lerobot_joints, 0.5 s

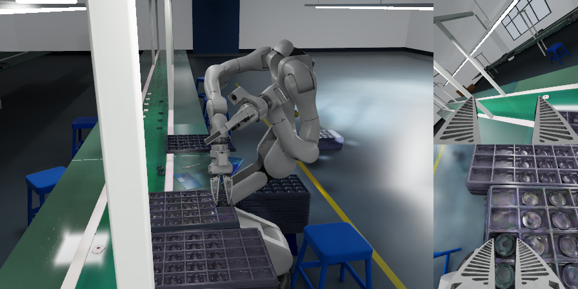R joints -5 9 -107 -80 83 -48 -3, 320 298 74, 0 42 -91, 100 2 1, 41. L joints 100 7 -19 -166 90 71 -67, 370 561 463, 72 66 -20, 43 -66 -61, 119. Camera 496 1720 851, -10 -93 -34, -99 11 0
{"right_j1.pos": -5.3, "right_j2.pos": 9.4, "right_j3.pos": -107.5, "right_j4.pos": -80.4, "right_j5.pos": 83.4, "right_j6.pos": -48.1, "right_j7.pos": -2.5, "right_grip.pos": 34, "left_j1.pos": 99.7, "left_j2.pos": 7.3, "left_j3.pos": -19.3, "left_j4.pos": -166.4, "left_j5.pos": 90.5, "left_j6.pos": 70.8, "left_j7.pos": -67.1, "left_grip.pos": 99}

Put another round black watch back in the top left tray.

{"right_j1.pos": -5.9, "right_j2.pos": 9.2, "right_j3.pos": -107.0, "right_j4.pos": -80.4, "right_j5.pos": 83.1, "right_j6.pos": -48.5, "right_j7.pos": -2.3, "right_grip.pos": 30, "left_j1.pos": 99.7, "left_j2.pos": 7.3, "left_j3.pos": -19.3, "left_j4.pos": -166.4, "left_j5.pos": 90.5, "left_j6.pos": 70.8, "left_j7.pos": -67.1, "left_grip.pos": 99}
